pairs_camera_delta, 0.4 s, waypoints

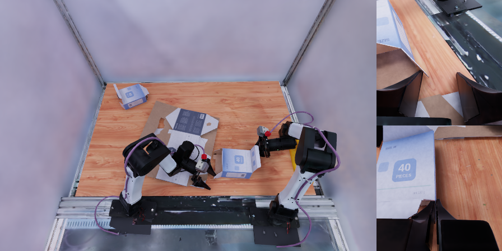R 301 130 982, -92 17 36, 13 -74 66, 2. L 109 259 936, 87 49 -11, -48 73 -48, 61. Camera 953, -2 -53 -85

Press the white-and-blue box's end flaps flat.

R: position x=+0 y=+1 z=+1 rotation rx=+0.3 ry=+0.3 rz=-0.1 grip=-2 | L: position x=+2 y=-8 z=-1 rotation rx=+0.6 ry=-2.7 rz=-4.2 grip=+1
